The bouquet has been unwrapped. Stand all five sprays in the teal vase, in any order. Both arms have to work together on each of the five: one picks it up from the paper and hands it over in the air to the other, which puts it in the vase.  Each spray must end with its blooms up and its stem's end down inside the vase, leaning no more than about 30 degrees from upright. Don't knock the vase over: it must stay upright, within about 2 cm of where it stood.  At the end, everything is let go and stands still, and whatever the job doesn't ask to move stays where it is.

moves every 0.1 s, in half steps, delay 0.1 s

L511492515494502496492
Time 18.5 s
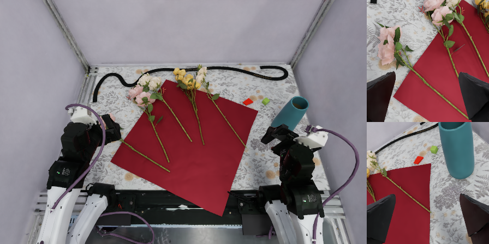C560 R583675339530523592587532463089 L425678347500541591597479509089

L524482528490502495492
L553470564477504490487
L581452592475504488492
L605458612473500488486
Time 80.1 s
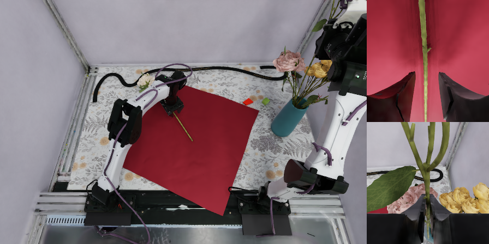C560 R602617388515525596599492486003 L484733396494596526586491551034

R569504515508544497497 L503534490498500502494
R555508508510532497497 L503536488
R535532505506520500497 L501538486
R522538496506514502497 L501540486
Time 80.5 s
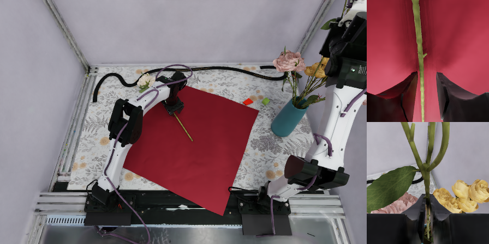C560 R612621392534526590594491467003 L485735397495596528585490551028

R509530489508508499497 L501540484
R505518486512506499497 L501536484
R505516488514506497497 L501534484
R507522489512506497497 L501536484
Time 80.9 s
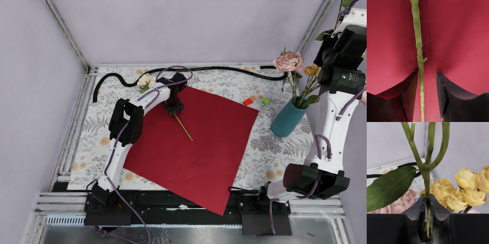C560 R612629391536528589593491465003 L485737397495596527585490551028

R509540491510506499497 L501538484
R511552491510506499497 L501538484
R511576487510506499497 L501538484
R509590485510504499497 L501538484
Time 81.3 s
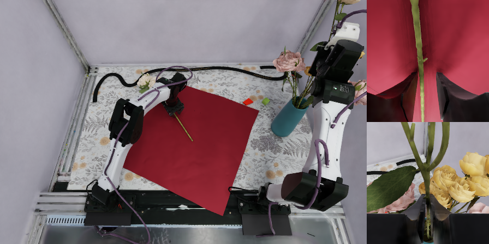C560 R612640389536527589593491465003 L485737397495596528585490551028

R507598491512504497497 L501538484496500502482
R508596497514504497497 L501536484496500502482
R508594503516502497497 L503534486496500502478
R508594505516502497497 L512532493500500498489
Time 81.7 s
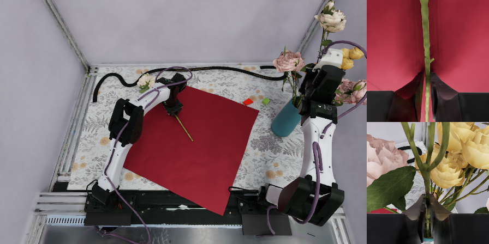C560 R612661386537529588593491464003 L483737396493596526585492552008

R508574503516502497497 L514530493500500498495
R506552502518502497497 L511528491
R506528502518502497497 L511528491
R504520502516502497497 L511528491
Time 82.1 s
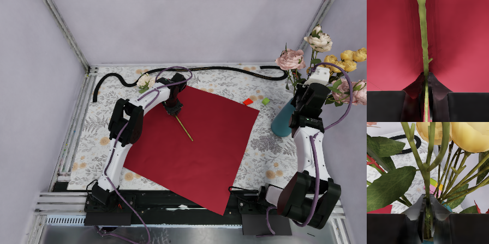C560 R613677385538529588593491463003 L483737396493596527585492552004

R504504504514500497497 L511528491
R504506502508500499497 L511528491
R502506502504500502514 L511528491
R502506500502500502513 L511528491
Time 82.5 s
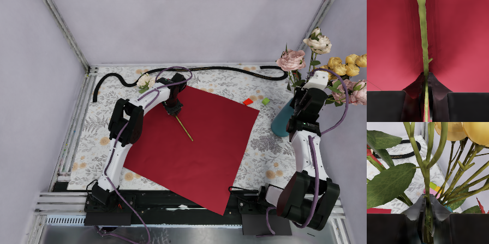C560 R613678385538523589592491463004 L483737396493596527585492551004

R502506500502502502522 L511528491
R504510498500502502512 L511528491
R500512498500502502508 L511528491
R498516496 L511528491
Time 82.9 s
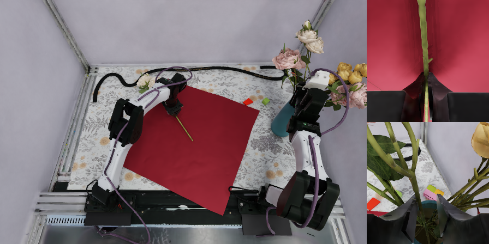C560 R614677385539521590592491462024 L483737396493596527585492551004

R498516496 L511528491
R498516496494500504500 L511526491
R498516496494500502500 L511528491
R498516498494500502500 L511528491
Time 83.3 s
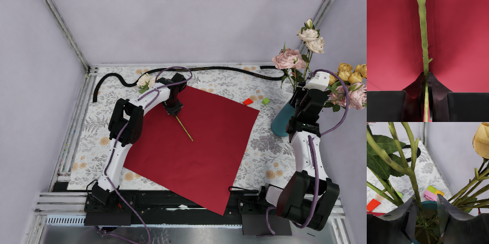C560 R614677385539520590592492462025 L483737396493596527585492551004

R498516498494500502500 L511528491
R500514496494500502500 L511528491
R500514496494500502500 L511528491
R500514498494500502500 L511528491
R498514498494500502500 L511528491
R498514498 L511528491
R498512498 L511528491
R500512498 L511528491
R500512498 L511528491
R500510498 L511528491
R498510498 L511528491
R498510498 L511528491
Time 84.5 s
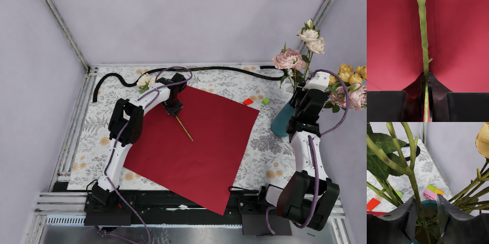C560 R614677385539521590592492461025 L483737396493596527585492551004

R498506500 L511528491
R502494504 L511528491
R502490504 L511528491
R502490504 L511528491
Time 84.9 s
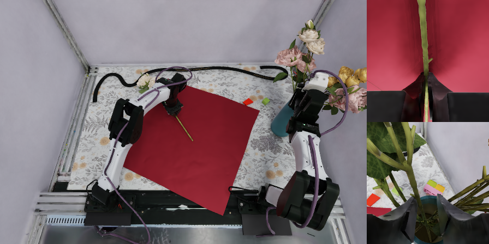C560 R614680384539524589592492462025 L483737396493596527585492551004

R495488486 L509508489
R488486471 L507488489
R476484444 L517456493501506492497
R468478424 L528424496505510488497
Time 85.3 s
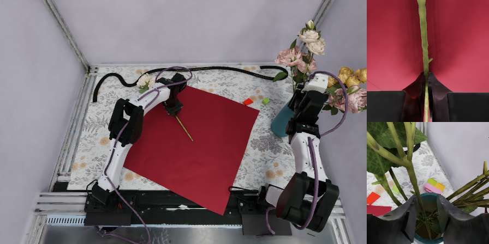C560 R613681382539525589592492462025 L483737396493596527585492551004

R458468395506500496500 L560390503520528470497
R448462376508500495500 L589360509535546455497
R419462380508498499500 L607340508550560444497
R395466392506496506500 L615332507562570439497
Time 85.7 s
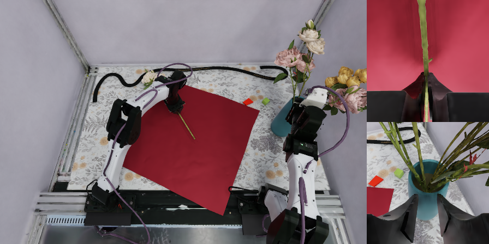C560 R606678366539524589592492462025 L489730397507595531588479543004

R373458417503480518500 L612336499568574443497
R372452429500468528500 L606344496574574444497
R374428449498452532500 L597348485578574450497
R365398464507438534500 L590340473585574451497
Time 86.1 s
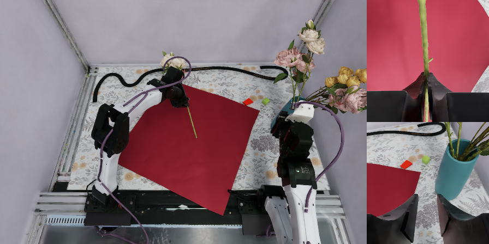C560 R585673353522525594597500478025 L501713396541579546586450508004

R354392485508422531506 L579328462593574453498
R343398498508410529506 L571318453599572452498
R340404510510402525507 L557316437603570454498
R336400512514396521500 L549316426607568456498
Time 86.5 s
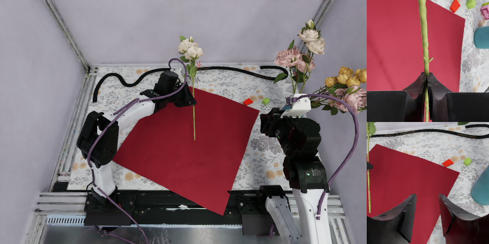C560 R566662352486526595598514511031 L509699390568552551572439466004

R337392514521392518505 L535322409609564460498
R339380516533390518500 L524328396613562459498
R345384522541398515506 L512340389612556463498
R351392523547404514500 L503350385608550464498
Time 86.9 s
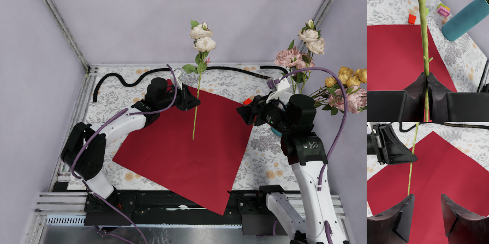C560 R544656357441527576581527552037 L512684379588520544548452427004

R379404515547428512506 L499372402592540471498
R406410509545452511500 L498392418576532474498
R446416498543474509500 L500418444555520482498
R469412492541484507500 L501444460539514487498
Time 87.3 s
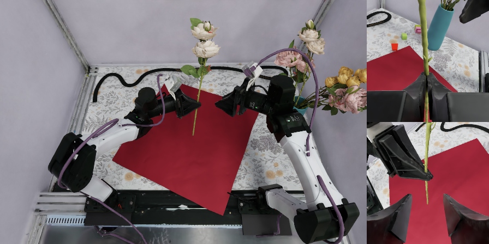C560 R526655362418521554558529576043 L512671368595496531529477407004

R488418495537492505500 L502458470527508492498
R492428497531494506500 L500466474520506494498
R492434497528494504500 L500468476518506495498
R492436497528494504500 L498470476516506495498
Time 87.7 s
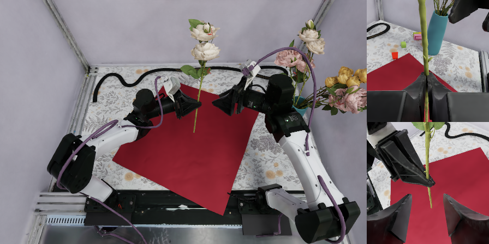C560 R524652362417517552555526579043 L512668366596492528526483405004

R494442494526494504500 L498472480514506495498
R496460494518496503500 L499480486510502495498
R498480496510498501500 L500492496
R500490496
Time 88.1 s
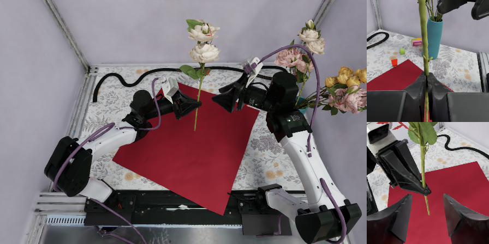C560 R523645362415510552553519583043 L512664364596488524523490403004

L500508504
L500508504
R502504500 L500508504
R502504500 L500506504
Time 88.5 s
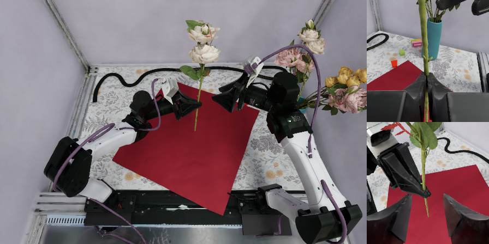C560 R523644362415509552552517584043 L512664363596487524523490403004

R502504502 L500506504
R502504502 L500506504
R500504502 L500506504
R500504502 L500506504
R500504502 L500506504
R502504502 L500506504
R500504502 L500506504
R500504500 L500504502
R500504500 L500504502
R500504500 L500504502
R500504500 L500504502
R500504502
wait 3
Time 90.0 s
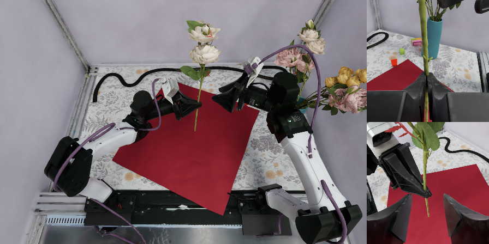C560 R523644361415509552552517583043 L512665363596488524523490403004

R483504509498502502500
R463506515
R440508527498502504500
R429506540502504506500
R435496547505506508491
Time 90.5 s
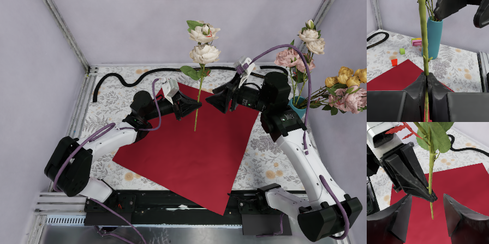C560 R517647362414512549551520584043 L512665363596488525523489403004

R444486548509508507491
R469476536511508507475
R486468523513506507481
R497470514511504507486
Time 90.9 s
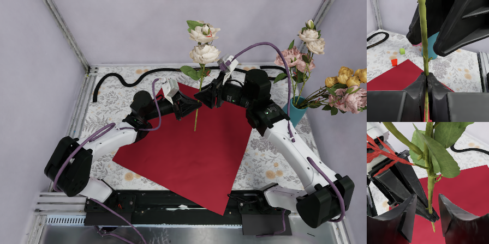C560 R508650367414513550552521583023 L512665363596488525523489403004

R499470510511504507500
R499474508508502505500
R498478506506502506500
R498482504506500506500
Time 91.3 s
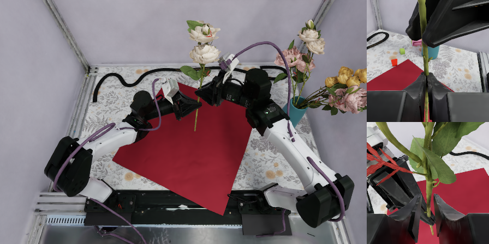C560 R508648368415510551552520583016 L512665363596488525523489403004

R498488504504500504484
R500496502502500502484
R500502500500500500491
hold
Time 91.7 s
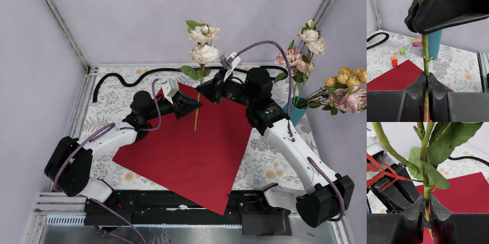C560 R508646369416508553554519582005 L512664364596488525523490403004

hold
hold
L500500500498502500531
L500502500498502500531
L477498494498502500526
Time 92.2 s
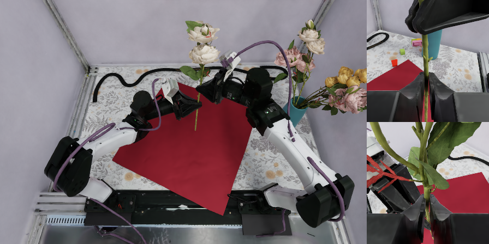C560 R508646369415507553553519582004 L512664363596488525523490403020

L453494490
L420490478500502502517
L393474470504502500517
R518496495 L397466464506504498531
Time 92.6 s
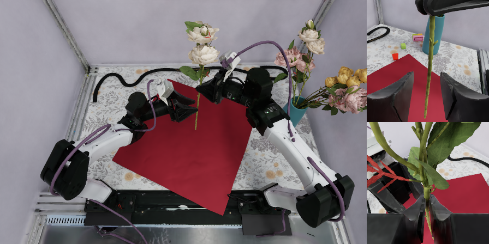C560 R508646369415507552553518583004 L505666363596490527525487404044

R535488489498502500496 L415470462504506498520
R571460485504518498496 L454488469500510500514
R603432482510532495496 L480504479496510502500
R627400484519556491496 L495508486496508502500
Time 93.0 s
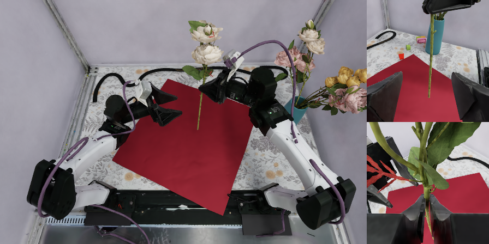C560 R512644368416507554554517582004 L492661360595486527526490404070

R640378493525574488496 L497508490496506502500
R653386502523588488496 L496506494
R665406513517598489496 L496504496
R682432520509604489496 L496504498
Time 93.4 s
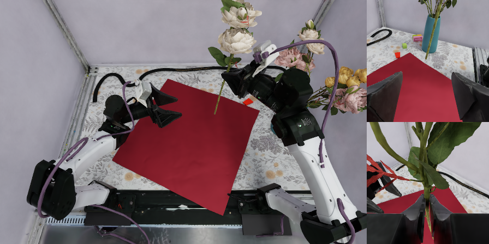C560 R530622365435496576576503565004 L492661358596487524523489403070

R692444520505606492496
R704458517504600496496
R710464512504596498496
R698484513500576500496
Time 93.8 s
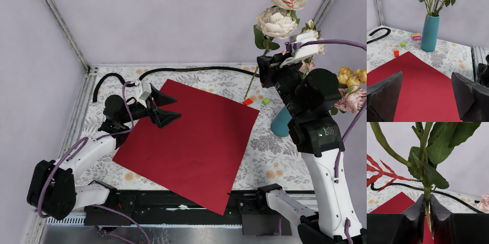C560 R556611368476490597597497524004 L492662358596488524522489403070

R678498515500556500496
R631514514496532500496
R583518512496512502496
R529516510
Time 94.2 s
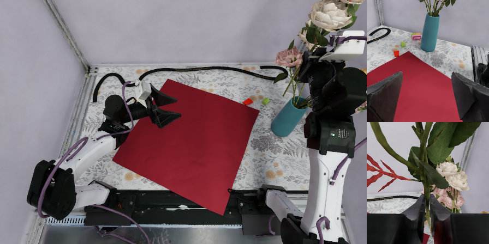C560 R585609368510489599599496489004 L492662358596488524522489403070

R505514510498492502496
R499512508498494504496
R502508506
R506510506
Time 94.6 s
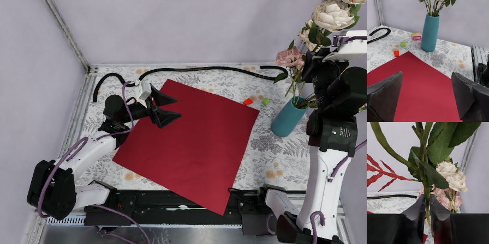C560 R585610369506489599600495493004 L492662358596488524522489403070

R508510505
R508510503
R506504502
hold
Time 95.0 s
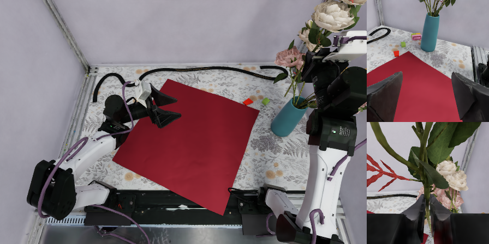C560 R586611370507490599600496493004 L492662358596488524522489403070

hold
hold
hold
hold
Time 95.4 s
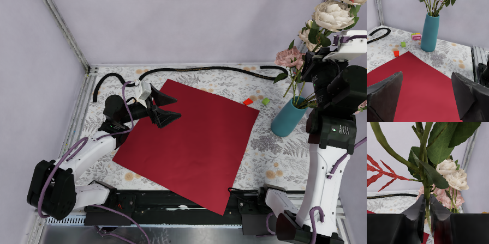C560 R587612371507491599600498493004 L492662358596488524522489403070

hold
R514502501500512500496
R526504502502522498496
R550508504502540498496
R567514507502554498496
R569510505502558498496
R568510503502560496496
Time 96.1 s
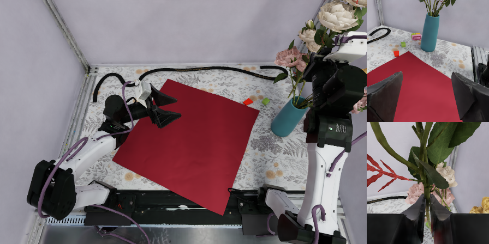C560 R592614372522491597597498477004 L492662358596488524522489403070

R560510499502556496496
R554510496502552496496
R546512495502544496496
R542514495502538496496
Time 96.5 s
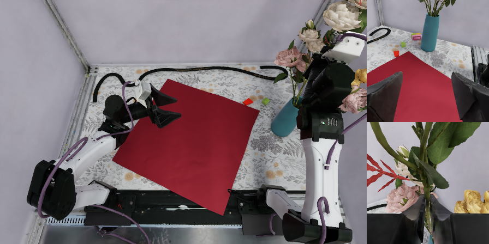C560 R599616373544490589589498455004 L492662358596488524522489403070

R534530497502526496496
R524540500500516496496
R516546503500508496496
R514538497502506496496
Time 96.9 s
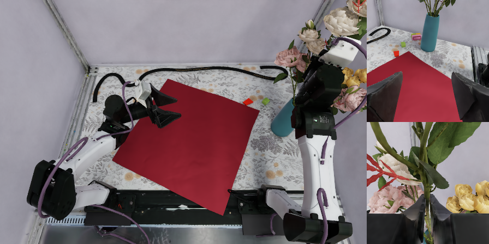C560 R604623374554491584584497446004 L492662358596488524522489403070

R512530493506504496496
R512528493508504497496
R512534497506502498496
R510542501506502498496
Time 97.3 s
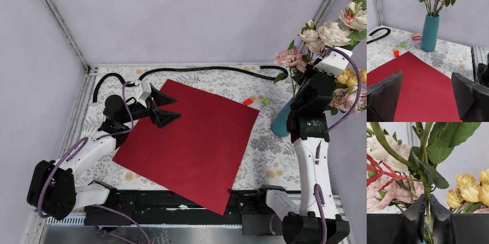C560 R606632375556491583583497444004 L492662358596488524522489403070

R512566505
R515588509506500496496
R515606511
R513606511506498496496
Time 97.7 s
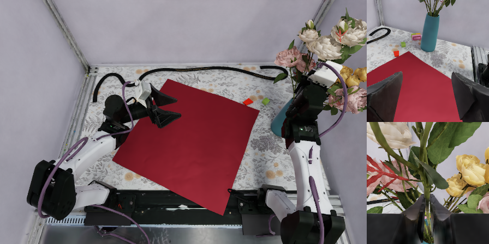C560 R608643376557492582582496443004 L492662358596488524522489403070

R507600510508496495496
R507598510510496497496
R505582512510498497496
R505564512510498497496
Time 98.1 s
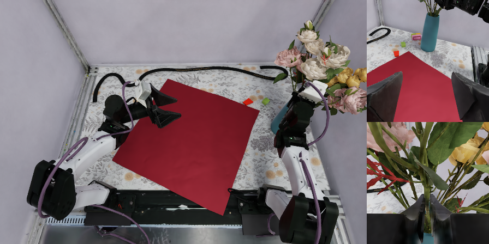C560 R610665376557493582582495443004 L492662358596488524522489403070

R503540512512498497496
R505524510512498497496
R502510506510498497496
R500510504
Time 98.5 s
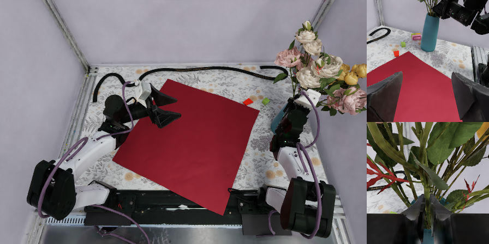C560 R612675378557489582582497442004 L492662358596488524522489403070

R496510502498498500514
R496510502496496500512
R496510502496496500522
R496508502496498500511
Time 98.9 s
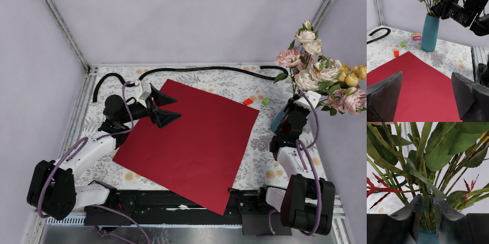C560 R612675378557487581582498442015 L492662358596488524522489403070

R487508489496498500508
R476506476
R466502454
R457494441
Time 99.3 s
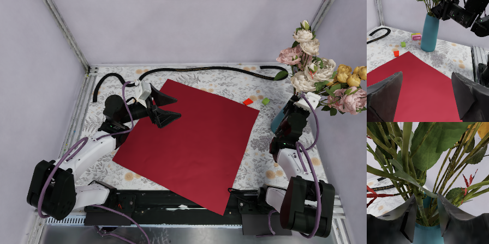C560 R611676376556487582582497443026 L492662358596488524522489403070

R446496418496502500509
R438508400490506501509
R438520390486508501524
R443528390482512499518
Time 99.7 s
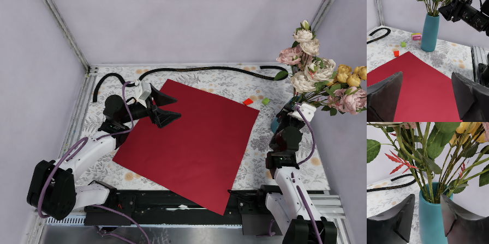C560 R599670364551481584585502448037 L492662358596488524522489403070

R469542412476516498530
R485552433472518496518
R509554459469520492512
R516544475475518492500
